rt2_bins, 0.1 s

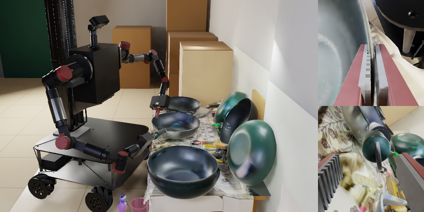R 394 -130 121, 10 98 -17, 58 8 81, 43. L 271 300 80, 1 -68 -73, -91 29 -28, 3. Camera 978 -1620 909, -32 88 -34, 94 34 0

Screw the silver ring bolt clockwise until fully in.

0 128 131 127 129 129 128 147 128 128 128 128 128 128 255
